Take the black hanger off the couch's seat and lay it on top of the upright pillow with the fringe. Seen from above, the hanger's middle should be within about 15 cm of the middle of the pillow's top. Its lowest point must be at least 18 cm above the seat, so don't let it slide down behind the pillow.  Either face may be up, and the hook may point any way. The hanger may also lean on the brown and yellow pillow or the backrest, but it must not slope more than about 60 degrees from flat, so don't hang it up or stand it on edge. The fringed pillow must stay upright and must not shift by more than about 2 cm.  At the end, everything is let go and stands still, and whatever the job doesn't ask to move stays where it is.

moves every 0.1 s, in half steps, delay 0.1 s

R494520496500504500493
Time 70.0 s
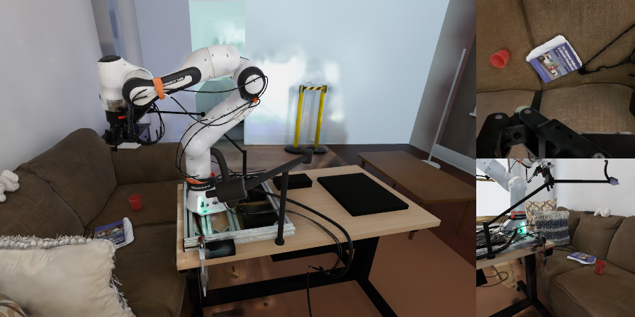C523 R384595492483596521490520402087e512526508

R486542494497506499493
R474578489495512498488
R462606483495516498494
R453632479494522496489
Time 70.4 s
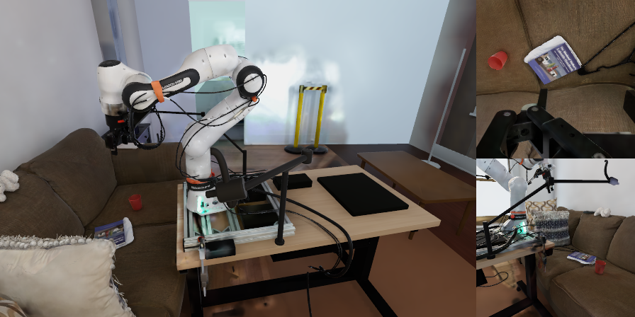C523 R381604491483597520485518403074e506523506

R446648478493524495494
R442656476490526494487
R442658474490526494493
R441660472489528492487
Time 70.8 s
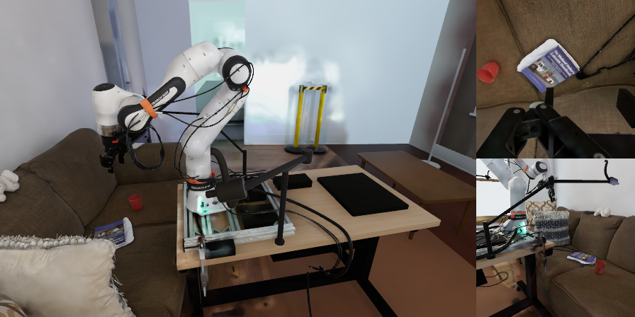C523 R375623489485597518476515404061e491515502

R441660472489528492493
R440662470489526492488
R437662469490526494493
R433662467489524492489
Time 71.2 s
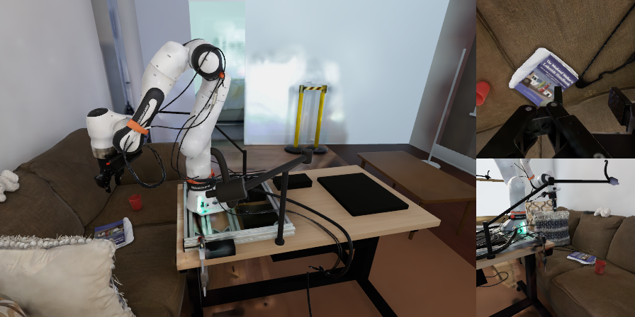C523 R368648486489598517462512408047e460509499

R433664462487526493493
R432666459485526492489
R432670456483528493493
R432674461483528493493
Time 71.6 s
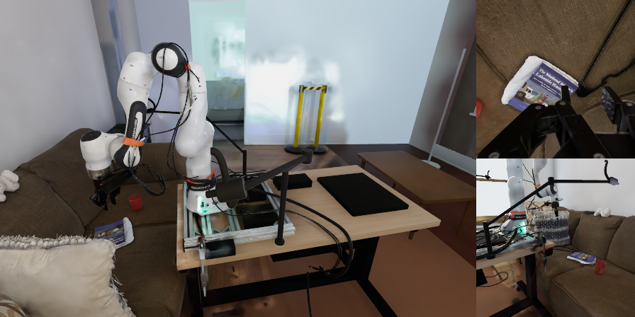C523 R361667483492599514454509412034e431514503

R433676467484528495500
R436676468486526494500
R437676469488524495500
R438674471491524496500
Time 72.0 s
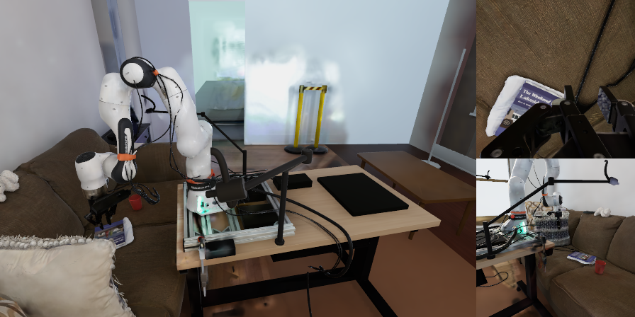C523 R353693479498600507441504419032e403532506

R437674474493524499500
R441674477493522499500
R443674477493522499500
R450664481494520501500
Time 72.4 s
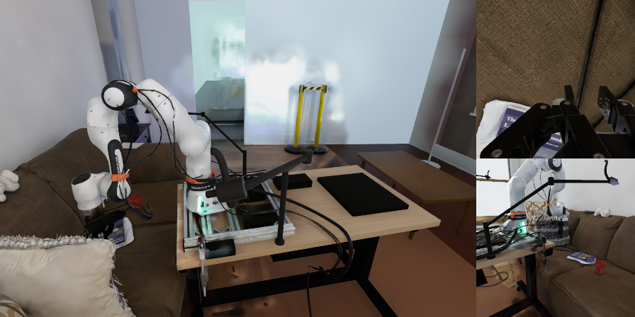C523 R348713476500600504433503426032e389549503

R454652485492520502500
R463624490495516503500
R471600492495514503500
R477562494497510504500
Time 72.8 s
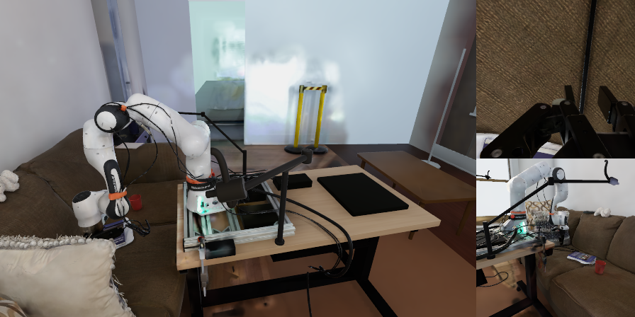C523 R344734475502600500427501431032e381567502

R480532497499506503500
R481512498
R484502499
R488500499
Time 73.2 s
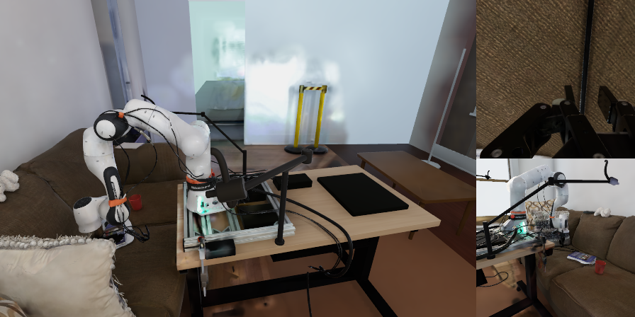C523 R343737474501600500427500432032e379572501

R493500499
R496502500
hold
hold
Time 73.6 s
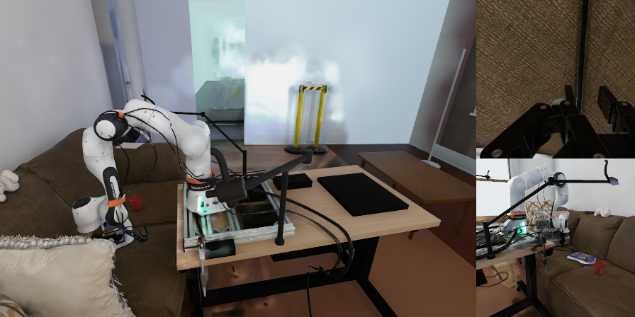C523 R342737474501600500426500433032e379572501

hold
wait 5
R499504498
R498510496
R496516497
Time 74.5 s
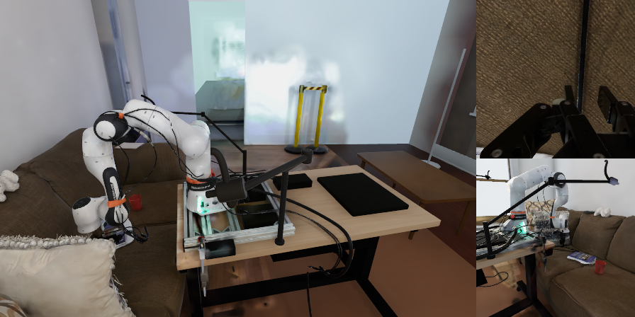C523 R342737474500600500426500433032e379573500

R495520498
R495516498
R494518501
R494518501
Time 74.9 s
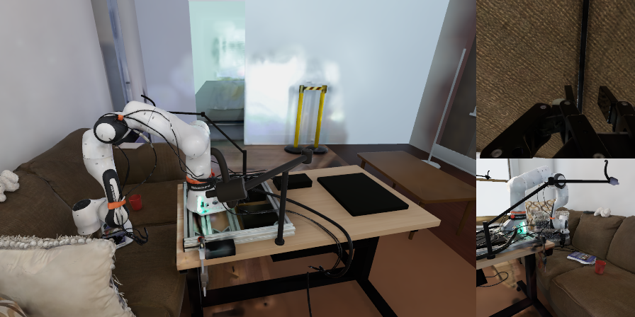C523 R341740474501600500425500433032e379575500

R494514501
R494516501
R494516501
R496514500
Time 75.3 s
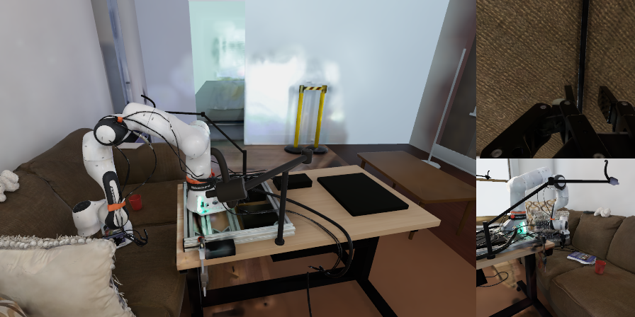C523 R341742474500600500425500434032e379577500

R496516500
R497518499
R497518499
R498518501
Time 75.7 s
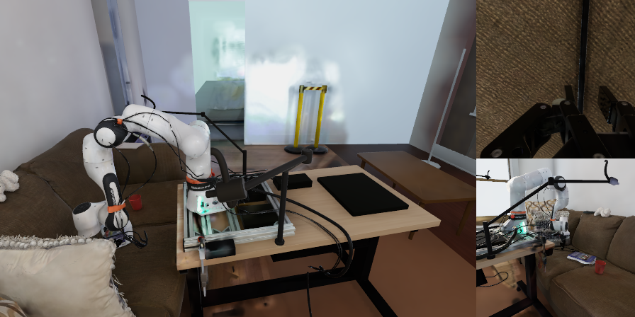C523 R341744474501600500425501434032e378580500

R497520499
R497518499
R497518499
R497520499
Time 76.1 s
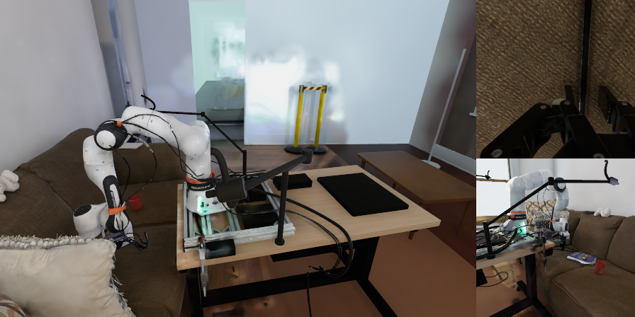C523 R341747474501600500425501434032e378582500

R497518499
R497518499
R500500500500500500500
hold
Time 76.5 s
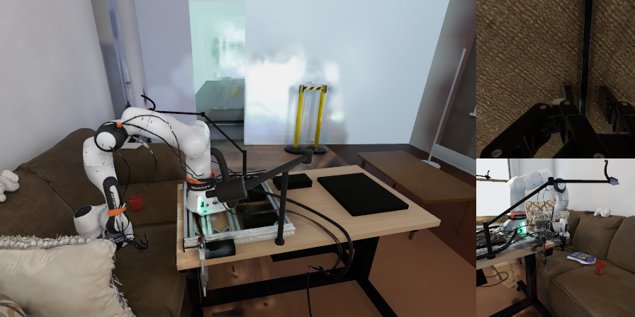C523 R341747474501600500425501434032e378582499

hold
R500498500
hold
R501502502500498500468
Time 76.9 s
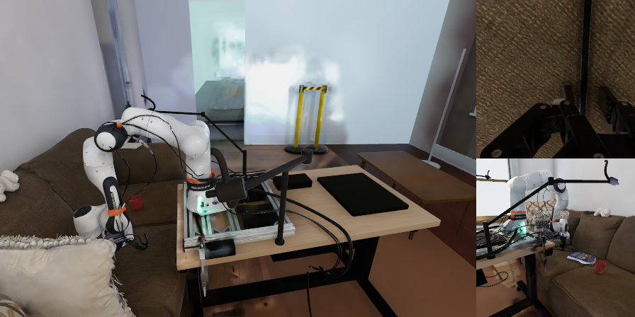C523 R341747474501600500424501435032e378582499

R503506501500498500468
R503506501500498500472
R503500501500498500482
R502498499500498500492
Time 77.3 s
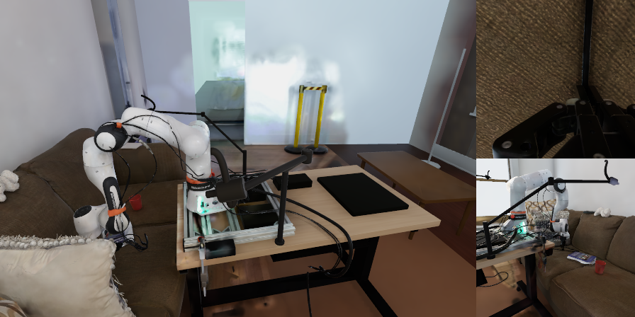C523 R341747474500600501424501435006e378582499

R503498501500498500494
R503498501500498500494
R503498501500498500494
R497482508504496500494
R491464514509494500494
R484448526515492499494
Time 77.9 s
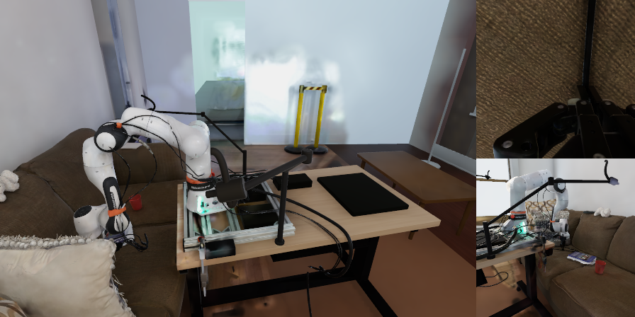C523 R340747474500600501425501434006e378581498

R482436534519492497494
R487424549518492495494
R498418562515492494494
R511404569511494495494
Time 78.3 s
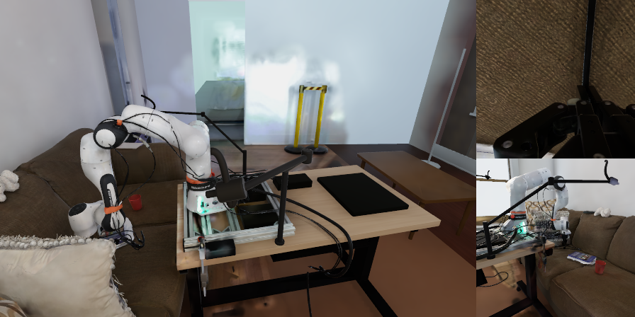C523 R335741479499600508427504432006e379576498

R519392571506496495494
R523368558504498494494
R525348544501498493494
R525328527499500494494
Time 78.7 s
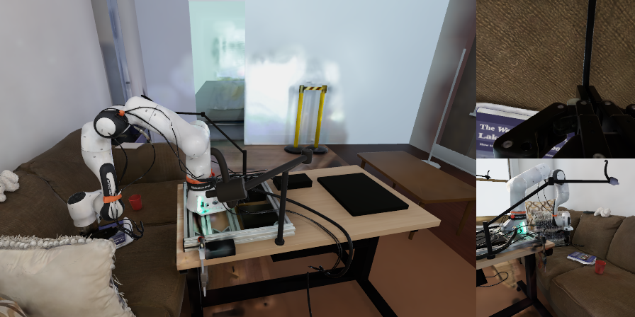C523 R333725487498600509426505433006e383561503

R527314513499500494494
R532306510499498494494
R534306509498498492494
R536306513499496494494
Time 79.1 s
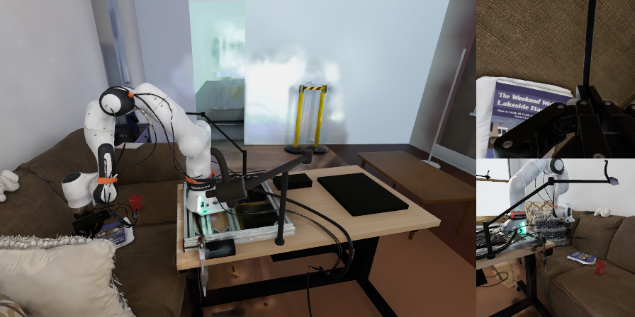C523 R332704486498600506425503434006e391545508

R536310517499496494494
R537314519499496494494
R537316519500496496494
R533318512500494496494
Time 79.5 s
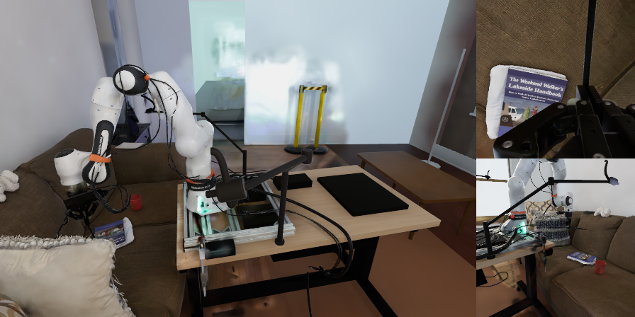C523 R331678486499600502424501435006e405529512

R532322506500490496494
R531328486500484496494
R528336472501478497494
R524354442501468497494
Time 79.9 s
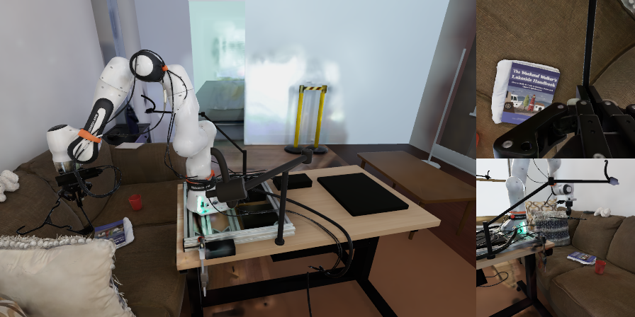C523 R331653482499600499427498432006e420518509

R519372423501460497494
R510400398500452496494
R503424384500448496494
R498454373497446495494
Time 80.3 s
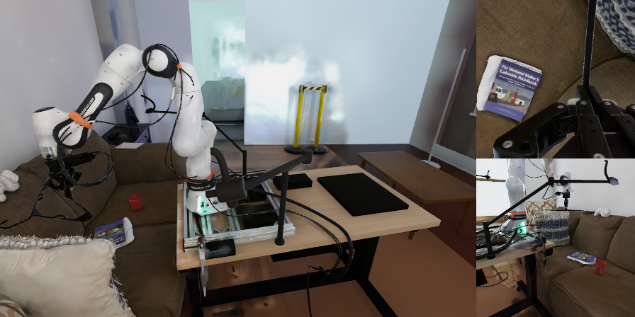C523 R331637466498600497443497418006e429513504

R495474368497444495494
R488494364496442493494
R482506365498442492494
R479512376499446494494
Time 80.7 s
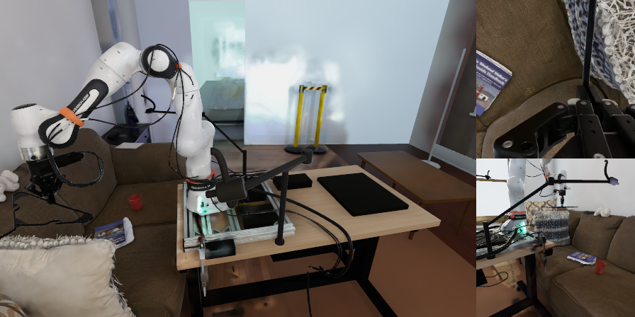C523 R331633441499600494470494405006e423516501

R475514387499448494494
R477510413500458496494
R480506434502466495494
R484502468503476496494
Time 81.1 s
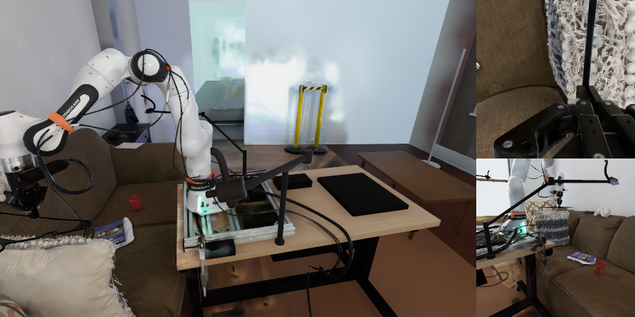C523 R329635426501600492488492401006e415521499

R488498490505484497494
R492494506505490497494
R495492512506492499494
R497492513506494499494
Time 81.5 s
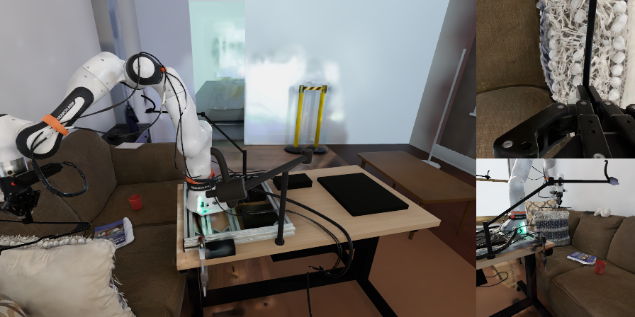C523 R328636424502600491491491401006e412523498

R497492513506494499494
R498494510504496500494
R499496507
R500500504
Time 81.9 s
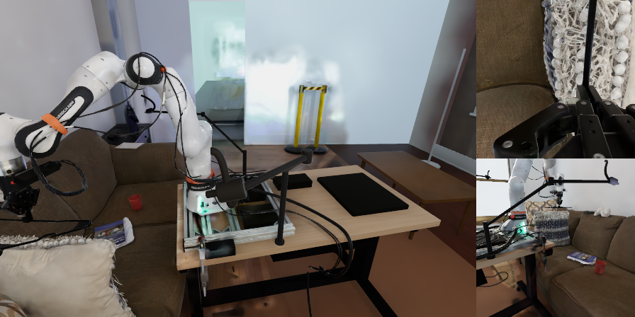C523 R328635425502600494494494400006e412523499

hold
hold
hold
hold
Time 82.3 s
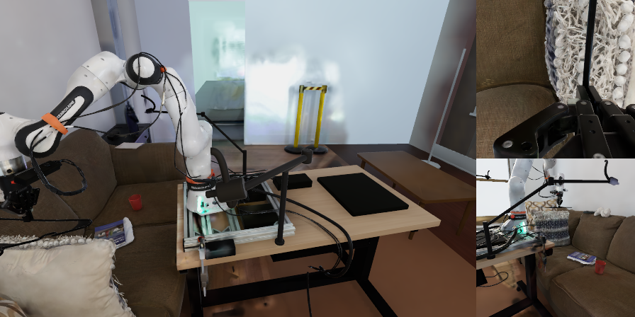C523 R328635426503600494494494400006e411523499

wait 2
R500512500
R499526503
R498540501
R498550501
R497552499
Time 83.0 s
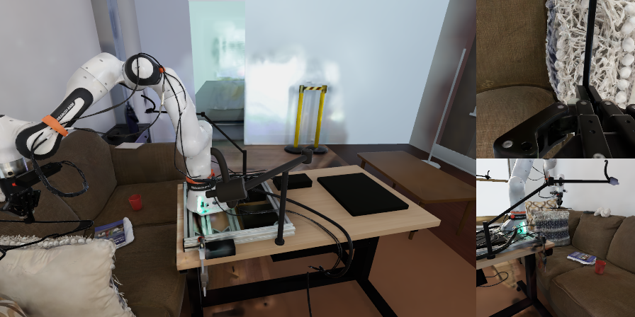C523 R328638426504600494495495400006e410524499

R496550497
R496534497
R496520497
R496510497
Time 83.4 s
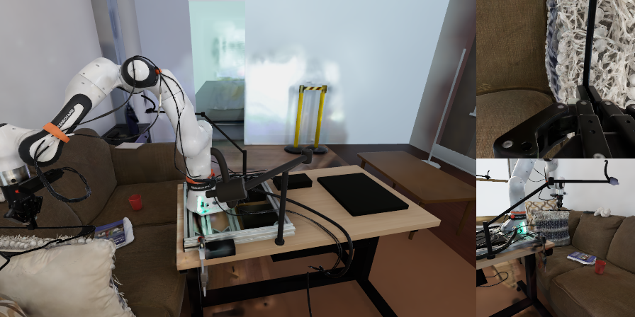C523 R328644426505600494496494400006e407526499

R496504497500504504494
R496504500500504504494
hold
hold
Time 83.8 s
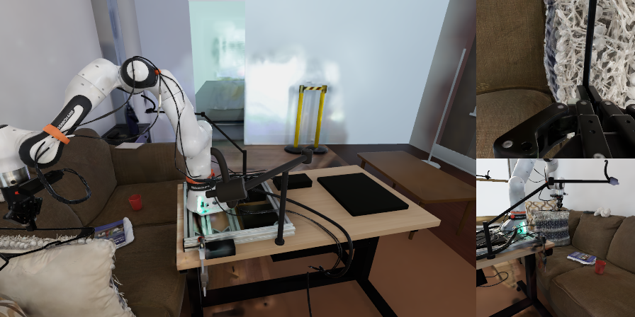C523 R327645425504600493494493400006e407527499

hold
R502496504
R502496504
R502494504
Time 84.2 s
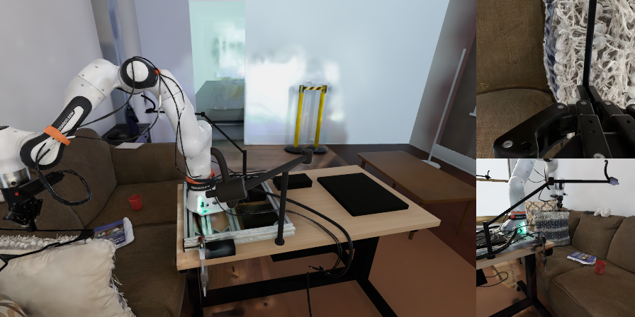C523 R327645425503600493494493400006e407527499

R504496503
R504496503
hold
hold
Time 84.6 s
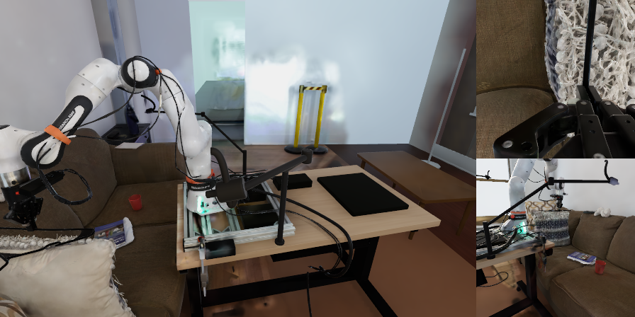C523 R328644426503600494494494400006e408526499

hold
R499502498500500500526
R499502498500500500526
R499502498500500500524
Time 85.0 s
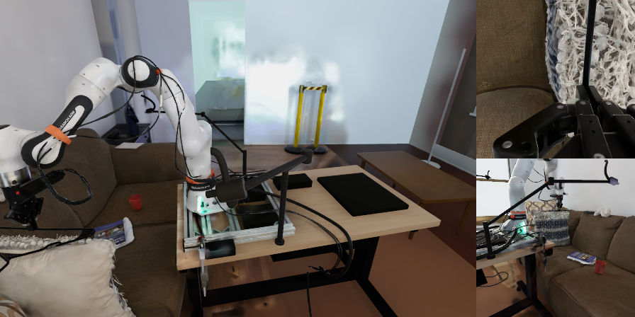C523 R328644426503600494494494400022e408526499

R499502498500500500514
R499502498500500500505
hold
hold
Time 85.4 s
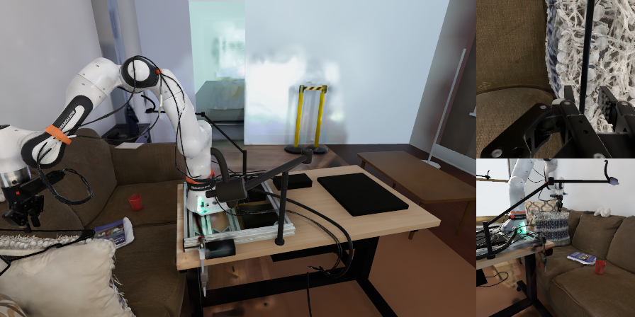C523 R327644426502600494494494400032e409525498

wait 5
R500478500
R498456501
R505422502
R515394503
R533372508
R546362510502496495500
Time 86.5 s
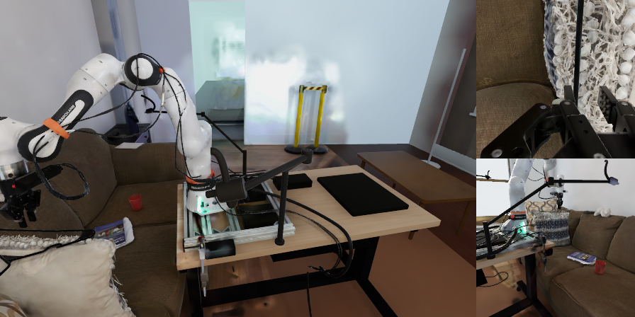C523 R328631425501600493492493401032e415521498

R551372512502496495500
R549388513502496495500
R539428511500494496500
R528464510499494494500
